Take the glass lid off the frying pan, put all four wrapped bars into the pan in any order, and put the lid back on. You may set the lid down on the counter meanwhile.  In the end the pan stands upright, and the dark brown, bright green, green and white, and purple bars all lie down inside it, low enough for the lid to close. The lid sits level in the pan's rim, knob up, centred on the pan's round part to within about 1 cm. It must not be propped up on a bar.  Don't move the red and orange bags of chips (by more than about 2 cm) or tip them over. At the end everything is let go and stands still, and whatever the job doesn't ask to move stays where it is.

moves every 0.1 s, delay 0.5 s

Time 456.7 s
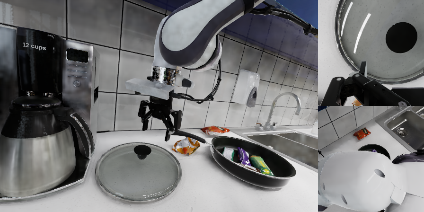C511 R503549348498600502416497555087e592436280

R498504498
R497502497
R497502497
R496502497
R496500497
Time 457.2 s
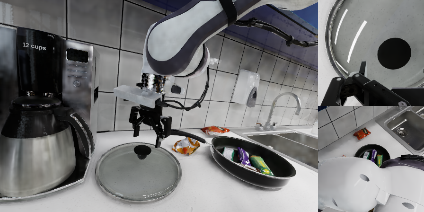C511 R497555346499600501416498555087e587441282

R497498498
R498495499
R498494500
R498493500
R499494500
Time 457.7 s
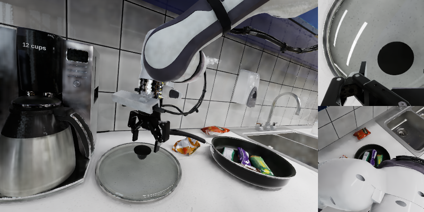C511 R496558345500600500416500555087e586443283

R499495499
R501496498
R501497497
R502498497
R503498497
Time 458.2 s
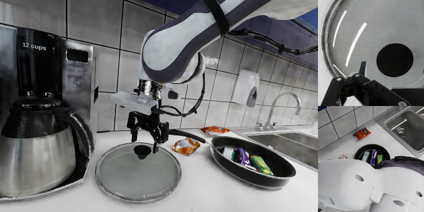C511 R495558346500600500416500555087e585444283

R502498498
R502498499
R502498499
R501498499
R501499499
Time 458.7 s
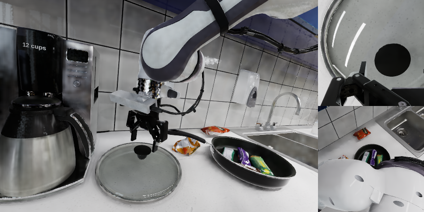C511 R495558346500600501417499555087e585444283

R501499500
R501499500
R502499500
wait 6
R500505500
R499510499
R499510499
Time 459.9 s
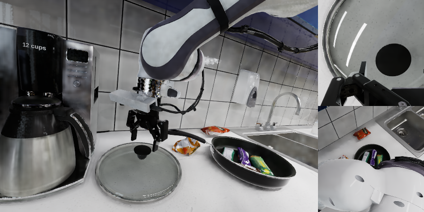C511 R495557345500600500417500555087e585443283

R498512500
R497514501
R496515502
R495517502
R494518503
R493519504
R492516505
R491513505
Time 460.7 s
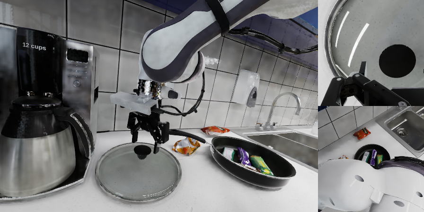C511 R496559344501600500417501555087e585444283

R491510506502500502500
R491508506502500503500
R491508506502500503500
R491508506502500503500
R492508505
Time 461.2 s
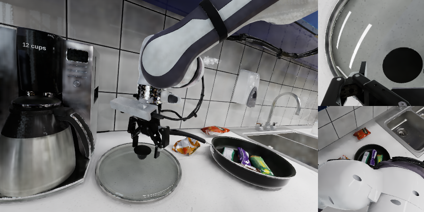C511 R497562344503600499417503555087e585445284

R495506504
R496503503
R497500502
R497498501
R498498501
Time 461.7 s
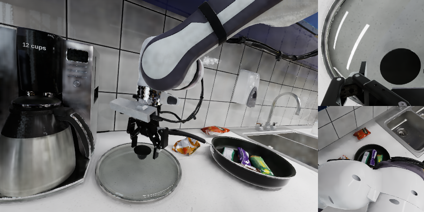C511 R496563344501600499417501555087e584445284

hold
hold
hold
R501501499500500499460
R501500499500500499460
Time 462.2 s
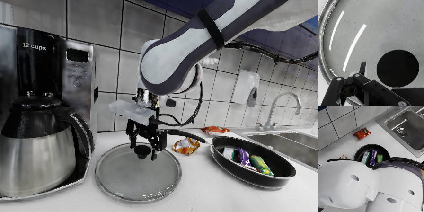C511 R495564345500600500417500555087e584446284

R501500499500500499460
R501499499500500499460
R501499500499500499460
R501499500499500500460
R501499500499500500460
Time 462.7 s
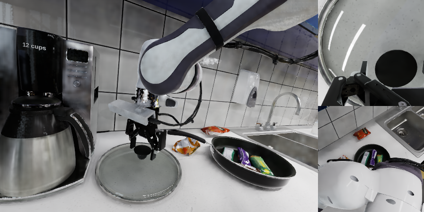C511 R495564345500600501416500555080e584447284

R501499499499500500460
hold
hold
hold
hold
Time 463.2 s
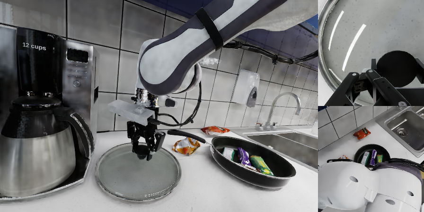C511 R494565345500600501416500555059e583447284

R501489499
R501479499
R501459499
R499440500
R506421501
R514410500
R514428498
R525446498
R535465498
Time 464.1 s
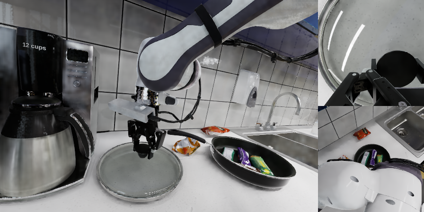C511 R495562346502600500417502555059e584446284

R544476498
R538481496
R540483496
R541484497501499503490
R545485498501499504490
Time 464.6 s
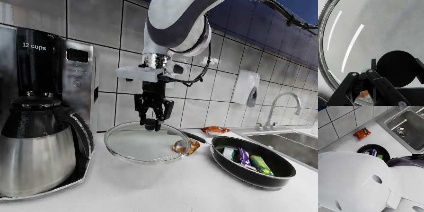C511 R499540349502600501417501556059e589437280

R537485498502498505490
R539486500502498505490
R541486501503498505490
R545486502503499505490
R537486501503499505490
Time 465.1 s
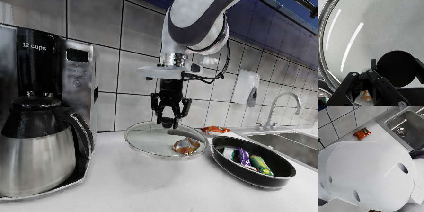C511 R514538351505600498417505556059e596432279

R538486501503499505490
R540486501503499506490
R544487502503499506490
R536487501504499505490
R538486502504499505490
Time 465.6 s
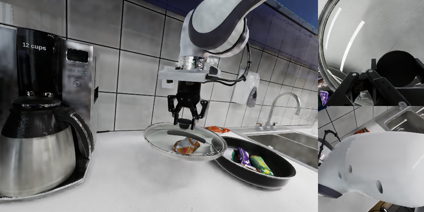C511 R527538354505600498417506556059e602427277

R539486502504498505490
R543486503504498505490
R535487502504499505490
R537487503504499505490
R538487503504499505490
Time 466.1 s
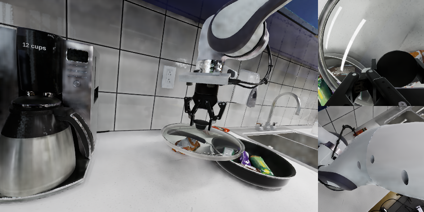C511 R544538357505600497418506556059e609423274

R542487504504499505490
R534487503505499505490
R536487503505499505490
R537487503505498505490
R542487504505498505490
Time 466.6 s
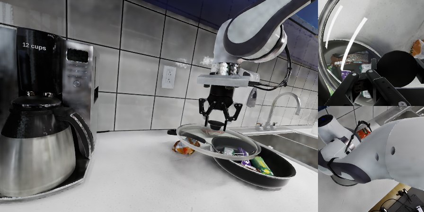C511 R557537359505600497417506556059e613420272

R534487503505499505490
R536487504505499505490
R535488504505499505490
R535488504505499505490
R533488504505499504490
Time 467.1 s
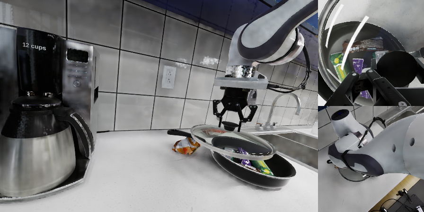C511 R573537362505600496417506556059e618418269

R522488502505499504490
R516490501505499504490
R512491501505498504490
R511492501506498504490
R511493502506499504490
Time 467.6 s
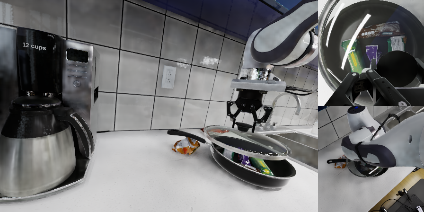C511 R588537365504600496417506556059e622417268

R511492502506499504490
R510492501505499504490
R509492501505499504490
R508492502505499504490
R506492502506499504490
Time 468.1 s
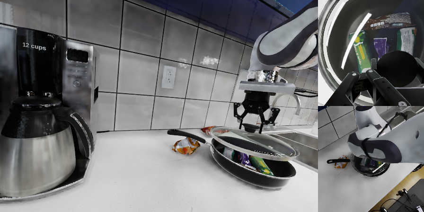C511 R595538366504600496417506556059e623417268

R503491502506499504490
R501491501506499504490
R500490500505499504490
R499489500505499504490
R499489501505499504490
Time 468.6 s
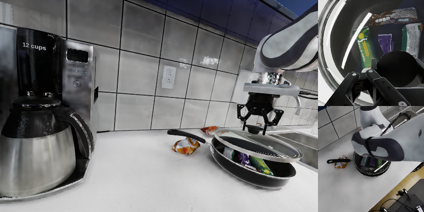C511 R598539366504600495417506556059e624417268

R500490500505499503490
R501492498503499502490
R501495497
R500498498
hold
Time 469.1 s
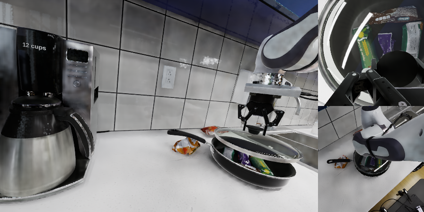C511 R599539367503600497417504555059e624417268

R499502502
R499502503
R499502503
R499511502
R499520502
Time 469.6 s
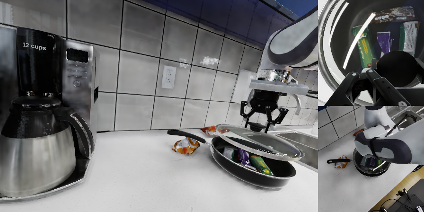C511 R599536366500600500416500555059e625415264

R499520502
R499523502
R499522502
R498521503
R498517502
R499515502
R499513502
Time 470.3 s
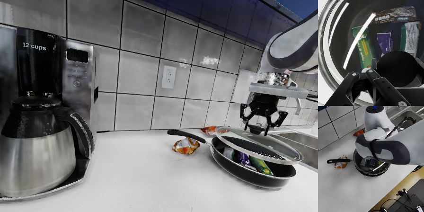C511 R599539366500600500416500555059e625416265

R499511502
R499509502
R499508502
R499507502
R499507502500498500490
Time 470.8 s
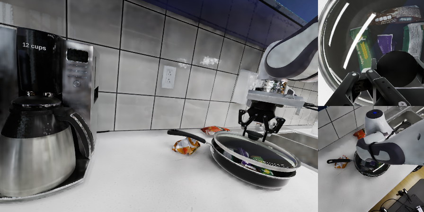C511 R599545366500600500416500555059e624417268

R499508501500496500490
R499508501500494500490
R499508501500493500490
R499508501500493500490
R499507501499493499490
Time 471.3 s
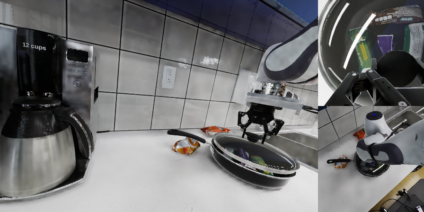C511 R599547366500600500416500555059e624417270

R499507501499492499490
R499506501499492499490
R499505502500492500490
R500505502500492500490
R500504502500493499490
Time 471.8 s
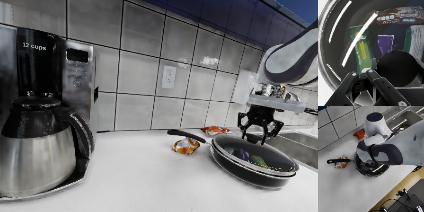C511 R599548366500600501412500548059e624418270

R500504502499495499490
R499504502499497499490
R499504502
R500504502
R500504502
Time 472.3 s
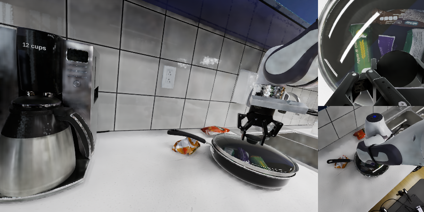C511 R599549366500600501408500540059e624418271

R500503502
R500502503
R500502503
R501502502
R501501501
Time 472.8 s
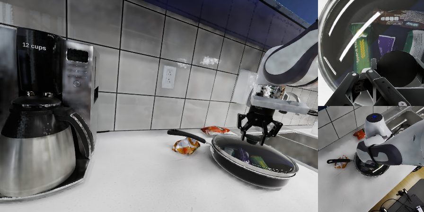C511 R599549366500600501407500537059e624418271

hold
hold
hold
hold
hold
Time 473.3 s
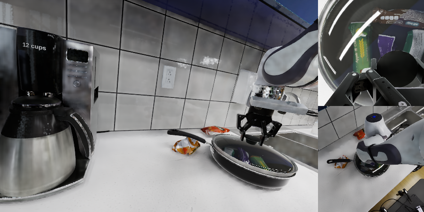C511 R599550367500600501407500537059e624418271

R499500500500498500490
R499500501500496500490
R499501501500495500490
R499502501500493500490
R499502501500494501490
R500502501500495501490
R500502500500497501490
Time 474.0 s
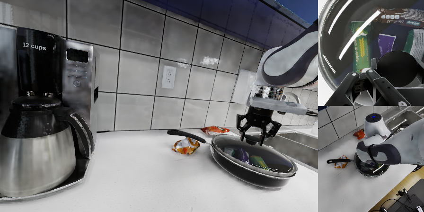C511 R599550367501600501407500536059e624418272

hold
hold
hold
hold
hold
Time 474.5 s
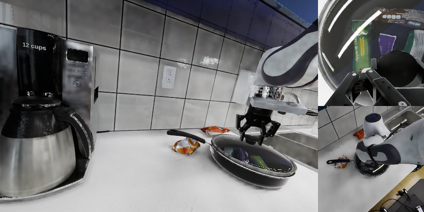C511 R599550367501600501405501532059e624419272

hold
hold
hold
R499502500
R499502500
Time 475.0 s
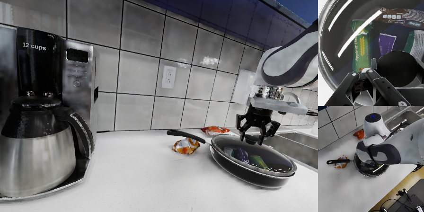C511 R599550367501600501405501530059e624419272

R499502500
R500501500500501500529
R500500500500501500529
R500500500500501500529
R499499500500500500522
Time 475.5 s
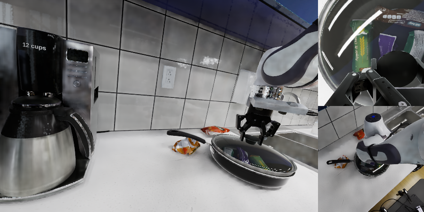C511 R599550367501600501404500530059e624419272

R499492499500500500513
R499485499
R498473497
R498462493
R496452481
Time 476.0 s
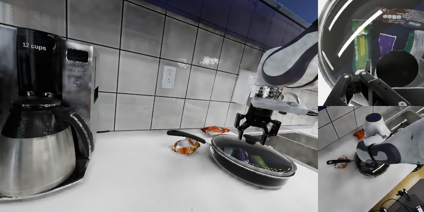C511 R599550367500600501404500530078e624419272

R493445469
R494457470
R497471474
R500486478
R501496482498502499500
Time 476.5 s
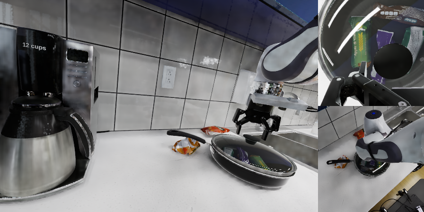C511 R599545369500600502404499529087e624418270

R501499484498503499500
R501498486498502499500
R500496488
R499495491
R499496495
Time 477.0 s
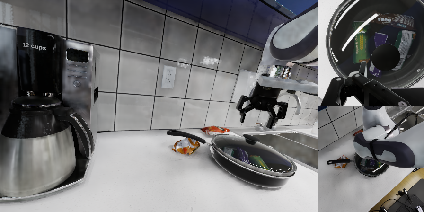C511 R597533365499600502404499528087e626414261

R500498498
hold
R502501502
R502502502
R501501502
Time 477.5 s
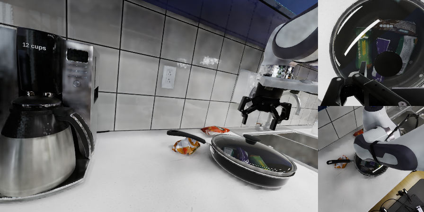C511 R597533362500600500404500529087e626414260

R500501502
R500501502
R500501502
R500501502
R500501502
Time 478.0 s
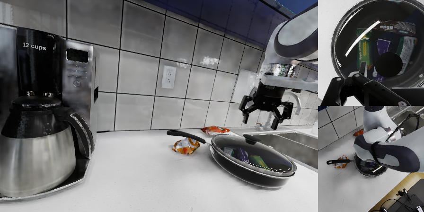C511 R597533361500600500405500530087e626413258

R500501502
R500501502
R501501502
R501501502
R501501502
R500501502
R500501502
R500500502
R500499503
R500499502
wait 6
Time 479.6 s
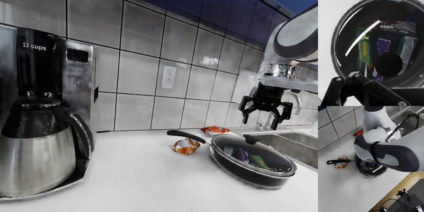C511 R597533361500600500405500530087e626413259

hold
hold
hold
hold
hold
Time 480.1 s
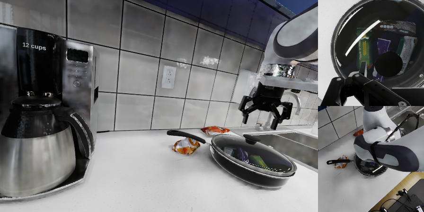C511 R597533361500600500405500530087e626413259

hold
hold
hold
hold
hold
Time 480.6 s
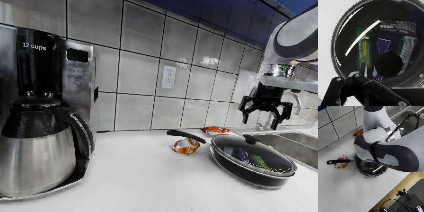C511 R597533361500600500404500530087e626413259

done
